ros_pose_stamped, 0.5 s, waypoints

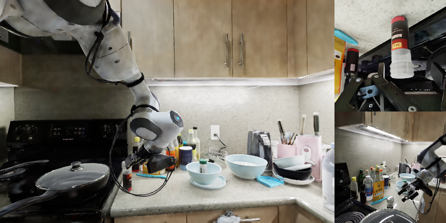R 643 115 140, 27 72 -64, -94 35 0, 72. Camera 25 -323 387, 92 40 -1, 40 -92 -2
pose: {position: {x: 0.6429, y: 0.1153, z: 0.1403}, orientation: {x: -0.515, y: 0.745, z: 0.242, w: 0.348}}
gripper: {position: 0.0720}

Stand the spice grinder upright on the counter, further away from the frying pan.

pose: {position: {x: 0.6690, y: 0.1793, z: 0.0822}, orientation: {x: -0.515, y: 0.746, z: 0.240, w: 0.347}}
gripper: {position: 0.0715}
